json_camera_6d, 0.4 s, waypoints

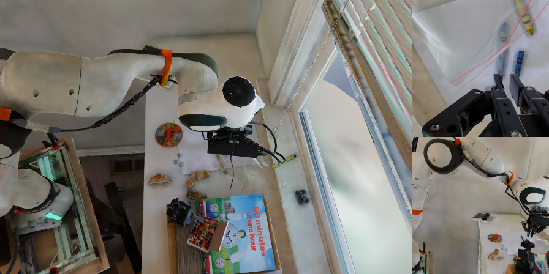R 76 -8 897, 2 26 96, -99 -11 5, 16. Camera 850, 1 -46 -89
{"arm": {"position": [0.076, -0.008, 0.897], "rotation": [-0.118, 0.958, -0.260, -0.993, -0.109, 0.049], "gripper": 0.016}}

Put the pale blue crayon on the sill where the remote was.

{"arm": {"position": [0.071, 0.008, 0.935], "rotation": [-0.103, 0.960, -0.261, -0.995, -0.095, 0.043], "gripper": 0.017}}
